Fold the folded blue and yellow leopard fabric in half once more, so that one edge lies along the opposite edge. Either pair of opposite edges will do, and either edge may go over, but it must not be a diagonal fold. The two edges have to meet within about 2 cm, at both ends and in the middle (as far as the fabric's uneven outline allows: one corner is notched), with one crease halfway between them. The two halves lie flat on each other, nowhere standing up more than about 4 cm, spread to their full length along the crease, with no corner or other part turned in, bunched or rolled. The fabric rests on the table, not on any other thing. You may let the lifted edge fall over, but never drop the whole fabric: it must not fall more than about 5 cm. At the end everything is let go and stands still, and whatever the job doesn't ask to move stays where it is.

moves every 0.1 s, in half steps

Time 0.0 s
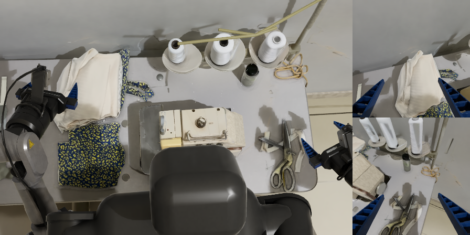C575 R596795316463558573589500546101e590767210 L415795354516557580598500481101e421789247

L495510484492498501460
L491520465482496501460
L484530451476494502460e452480474
L480536444472492504474e440472467
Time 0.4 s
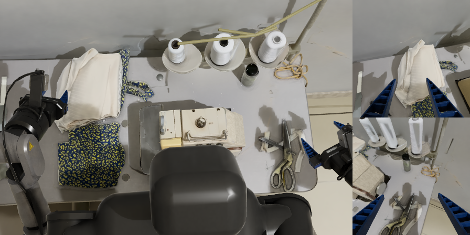C575 R596795316463558573589500546101e590767210 L412800346513568572599497485052e415786245

L487528457478496504486
L489528459478496502495
L486538449474494502500e438458471
L489530459480496503500
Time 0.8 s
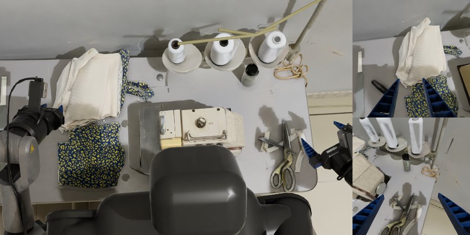C575 R596795316463558573589500546101e590767210 L409806337509579560599497490043e405780240

L489534459478496502500
L490542451472494502500e445452486
L489534461478496502500e449454486
L489538463478498502500
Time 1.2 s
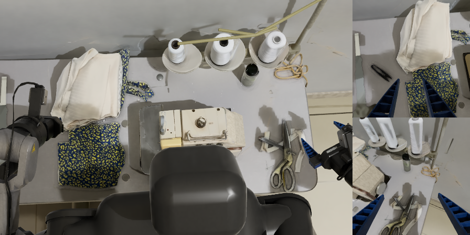C575 R596795316463558573589500546101e590767210 L407813329506588547600497494043e396772238

L487550455472494502500
L492536467480494501500e466460501
L492536469480496503500e469464508
L487552457472494502500
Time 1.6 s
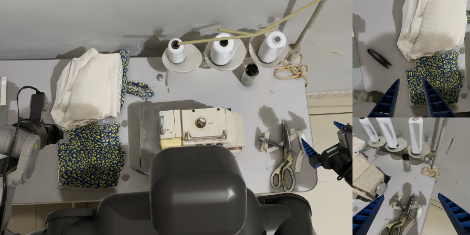C575 R596795316463558573589500546101e590767210 L405822321503595531600497500043e391766239

L492540469478496500500
L496536478480496501500e478472522
L494542475478496502500e478468528
L490542473478496502500
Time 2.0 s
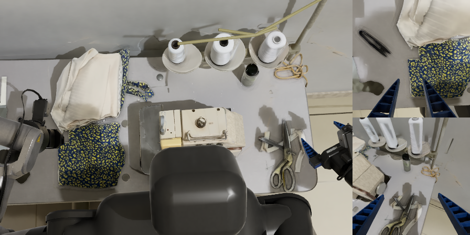C575 R596795316463558573589500546101e590767210 L403830316501598518600498503043e388762243

L497524488488498501500
L501520492492498499500e487478519
L501522492490498499500e484472523
L493522487488498503500
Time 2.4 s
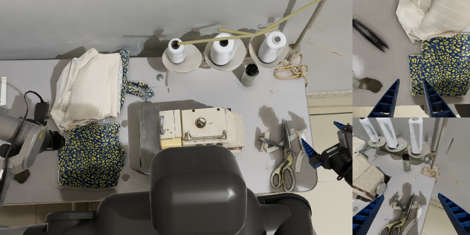C575 R596795316463558573589500546101e590767210 L403836313501600508600499505043e386759247

L498518494492498501500
L500514496494498500500e491480519
L500512496494498500500e487470519
L494510496494500502500
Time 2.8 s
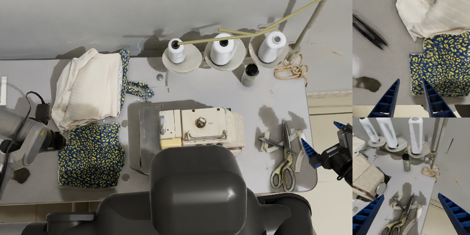C575 R596795316463558573589500546101e590767210 L402839312500600503600500507043e385756251

L498510496494500502500
L500510496
L502510496496498500500e489472517
L500506498e487470515
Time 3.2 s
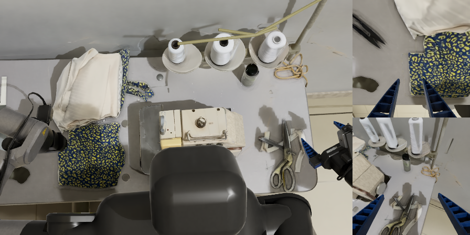C575 R596795316463558573589500546101e590767210 L402841311500600500600500508043e384754253

L494500500
hold
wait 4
L502520494
L505536488
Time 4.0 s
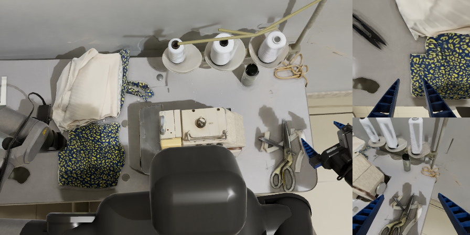C575 R596795316463558573589500546101e590767210 L402843311500600500600500508043e384753254

L507540482
L505532486e498494502
L503526492e495490508
L496520498
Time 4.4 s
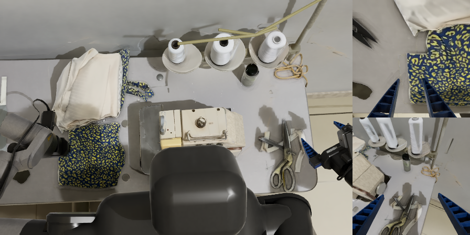C575 R596795316463558573589500546101e590767210 L403849309500600500600500508043e384754254

L498516500
L500514500
L500512500
L500508500e498492506
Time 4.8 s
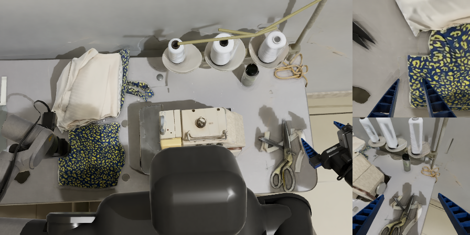C575 R596795316463558573589500546101e590767210 L403852309500600500600500508043e385755254

L502508500e497492508
L498508500
L498510500
L500506502500500500460
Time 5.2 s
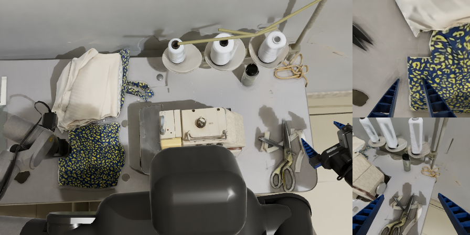C575 R596795316463558573589500546101e590767210 L403853309500600500600500508035e385755255

L500502500500500500460
L500500500500500500472
L500500500500500500491
L500500500500500500491
L500500500500500500491
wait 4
L502482500
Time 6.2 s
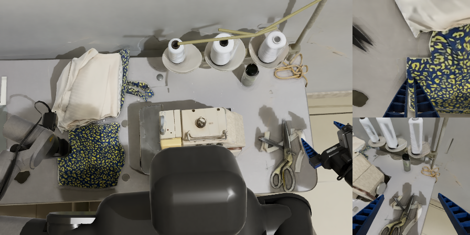C575 R596795316463558573589500546101e590767210 L403853309500600499600500508009e384754255

L502462500500500498491
L514436503502500494491
L526420502503500492491
L546418505501500490491
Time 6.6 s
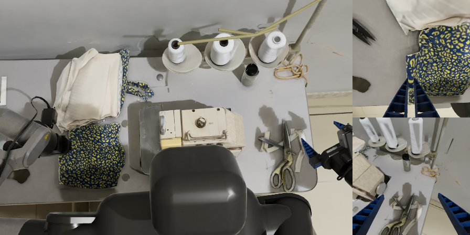C575 R596795316463558573589500546101e590767210 L408840309505600500600495509009e381748255

L556424508501500490491
L571434511503502488491e492466521
L577442512503502490491e496470528
L575466510501502492491
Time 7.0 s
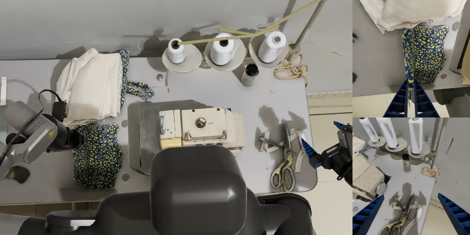C575 R596795316463558573589500546101e590767210 L423827311513599501599487509009e381743258

L574486509501502492491
L568496507501502492491
L564512507503502492491e512514527
L564528509503500492491e516520527
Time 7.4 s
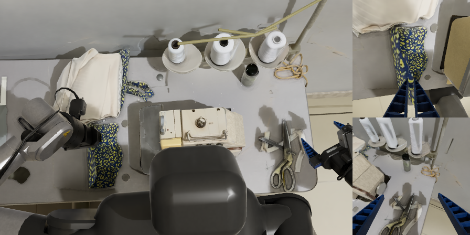C575 R596795316463558573589500546101e590767210 L436828313518598502598482508009e383747263

L556530504500500494491
L552536504
L550546506
L540540503
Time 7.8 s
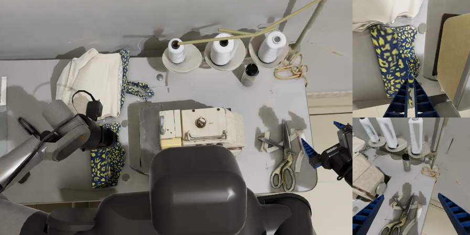C575 R596795316463558573589500546101e590767210 L447836313520598502598480508009e388755267

L530536502
L524536504
L522534502
L516526501
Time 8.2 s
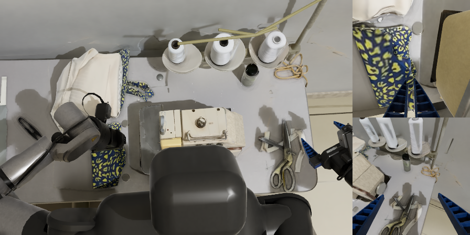C575 R596795316463558573589500546101e590767210 L452843314521598502598479508009e392760269

L510522501
L506520500
L504516500
L502514500
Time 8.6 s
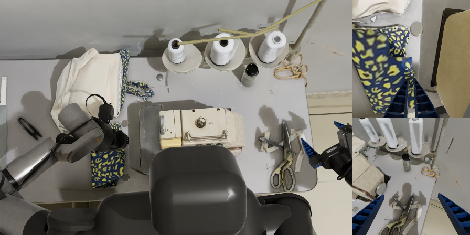C575 R596795316463558573589500546101e590767210 L453847314521598502598479508009e394762269

L502514500
L502514498
L502512498
L502510498
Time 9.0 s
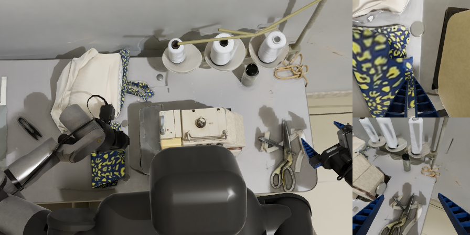C575 R596795316463558573589500546101e590767210 L453849314520598502598479508009e395763269

L502506498
L500504498
hold
hold
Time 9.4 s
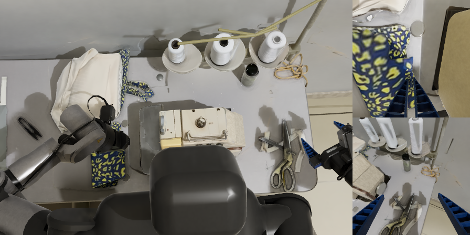C575 R596795316463558573589500546101e590767210 L453850314520598502598479508009e395764269

hold
L500502500500500500517
L500502500500500500517
L500500500500500500513
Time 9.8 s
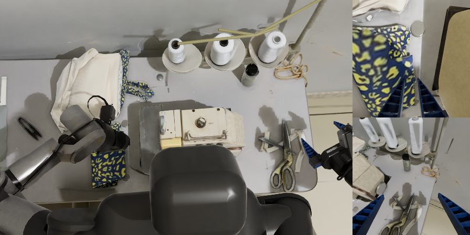C575 R596795316463558573589500546101e590767210 L453850314520598502598479508024e395764269

hold
hold
hold
hold
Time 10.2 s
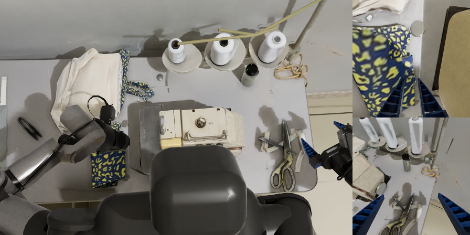C575 R596795316463558573589500546101e590767210 L453850314520598502598479508025e395764269

L498474500500500500521
L496450500500500500521
L482420505500500500536
L468400504500500500527
